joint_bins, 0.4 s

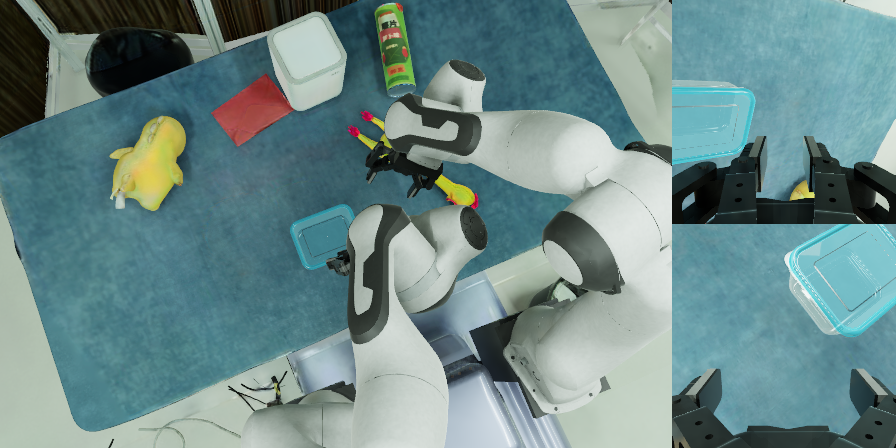R joints 15 11 -1 -138 44 132 148, 410 -51 107, -25 47 -85, 59 77 25, 85. L joints -20 -26 -28 -158 24 116 65, 281 110 224, 21 57 -80, -27 82 51, 26. Camera 82 196 1449, 21 -8 -97, -35 -94 0

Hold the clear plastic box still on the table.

126 128 132 115 176 128 142 255 120 143 113 124 153 141 139 78
